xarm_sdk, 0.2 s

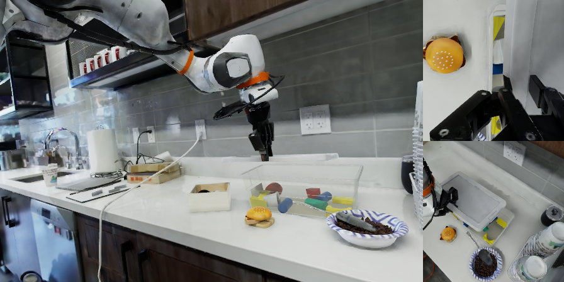R 689 -205 173, 23 -1 -97, 97 2 23, 29. Camera 0 -520 279, 80 60 -6, 59 -80 -10
arm.set_servo_cartesian([688.5, -204.6, 173.2, 167.0, 0.8, 91.2])
arm.set_gripper_position(275)

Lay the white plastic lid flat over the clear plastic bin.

arm.set_servo_cartesian([681.8, -237.1, 175.9, 163.5, 0.3, 91.2])
arm.set_gripper_position(5)
